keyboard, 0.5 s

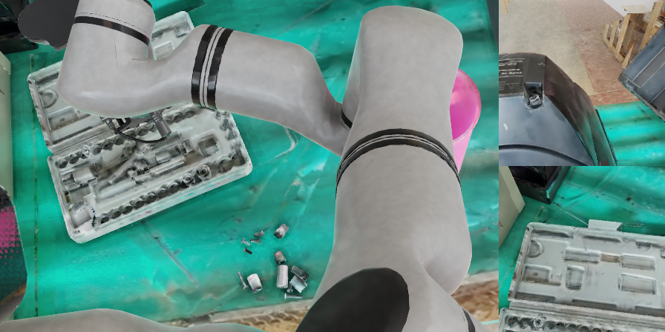R -214 758 399, -16 94 31, 87 -2 50, 5. L -475 482 507, 4 57 82, 100 0 -6, 62. Camera 850, -12 91 39, 99 13 0

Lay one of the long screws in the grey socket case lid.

R> a58 f27 w78 i9 q10 j3 x5
